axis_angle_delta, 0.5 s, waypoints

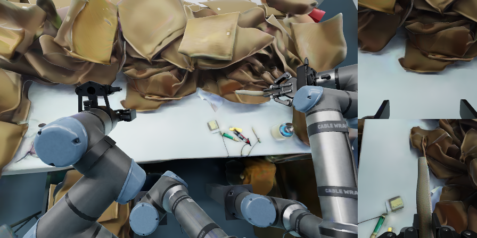R 458 -293 353, 19 62 -77, 98 -13 14, 20. L 374 289 436, 48 1 -88, 1 -100 -1, 88. Camera 173 106 988, 29 -5 -96, -6 -100 3

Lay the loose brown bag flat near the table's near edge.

right position: -1.1 -3.7 4.0; rotation: -1.00 -0.05 -0.01 0.4; gripper: 0.0
